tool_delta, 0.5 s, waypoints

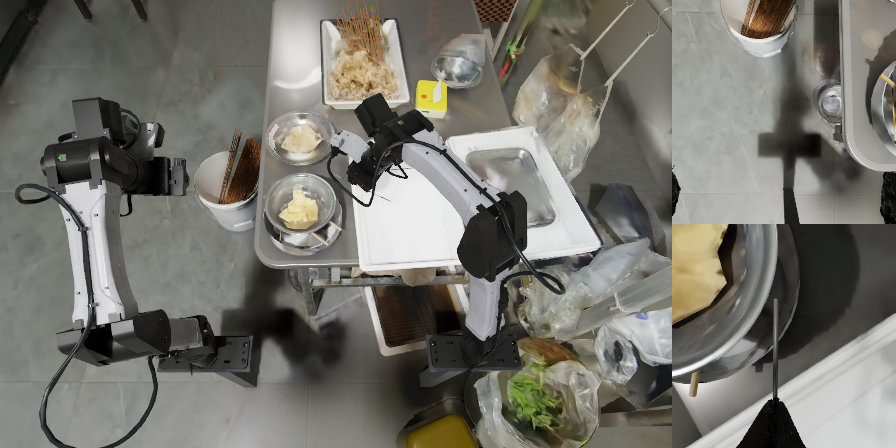R 41 778 526, -40 91 15, 50 8 86, 1. L -339 645 435, 2 88 47, 100 -2 0, 94. Camera 952, 0 88 47, 100 0 0

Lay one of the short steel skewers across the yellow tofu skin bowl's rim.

R559449492489514505499 L500500500
